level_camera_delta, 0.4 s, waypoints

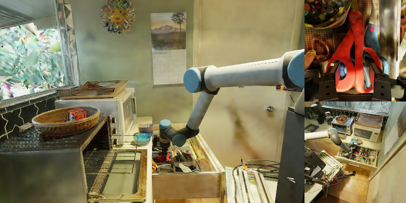R 64 646 1118, -1 95 31, 8 -31 95, 41. Camera 496, -1 21 98, 100 4 0

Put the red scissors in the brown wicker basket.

R502503499500500500499
